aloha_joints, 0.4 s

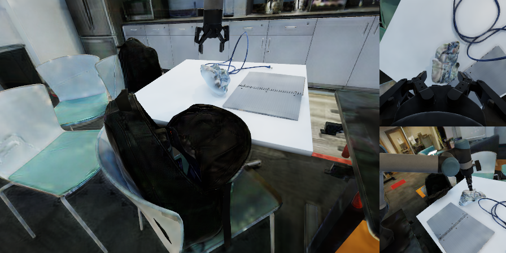R joints -213 -54 77 -114 -86 15, 683 -260 168, 5 5 -100, -74 -67 -7, 85. Camera 381 532 369, 40 -71 -57, -89 -44 -8
[-3.712, -0.944, 1.341, -1.985, -1.504, 0.267, 1.00]

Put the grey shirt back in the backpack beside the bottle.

[-3.713, -0.927, 1.355, -2.016, -1.504, 0.266, 1.00]
